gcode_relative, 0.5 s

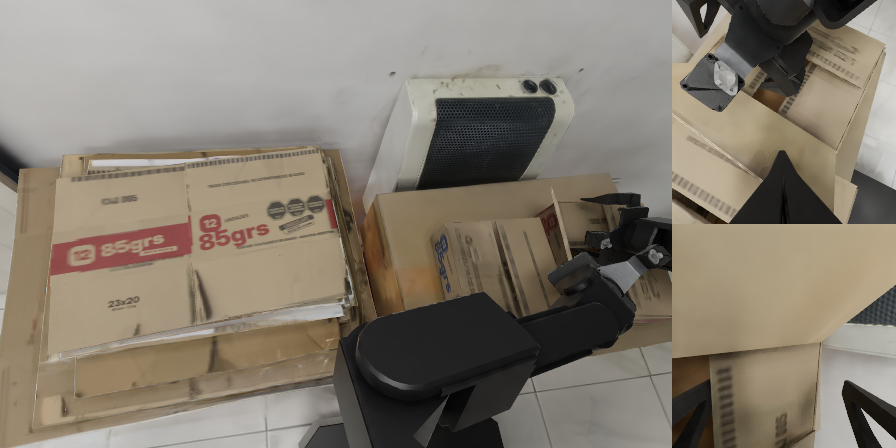R 539 -276 99, 58 21 -79, 81 -5 58, 98. L 418 -178 164, 33 -62 -71, -89 -46 -1, 0. Camera 315 322 733, 38 -15 -92, -12 -99 11

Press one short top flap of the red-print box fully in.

T1 G91 G1 X-0.1 Y0.4 Z0.1 A0.0 B0.0 C0.0 S99.8
